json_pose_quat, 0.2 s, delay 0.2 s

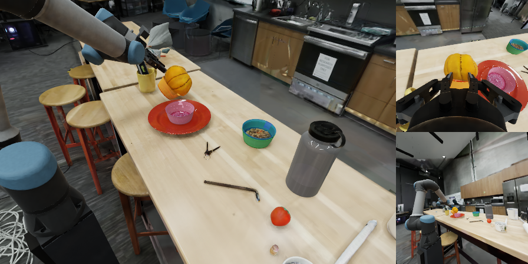R 595 188 161, 59 -39 -71, -55 -84 0, 40. Camera -4 -547 522, 60 52 -61, 66 -75 0
{"arm": {"position": [0.595, 0.188, 0.161], "rotation": [0.111, 0.886, -0.263, 0.365], "gripper": 0.040}}

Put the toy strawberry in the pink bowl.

{"arm": {"position": [0.592, 0.131, 0.209], "gripper": 0.048}}
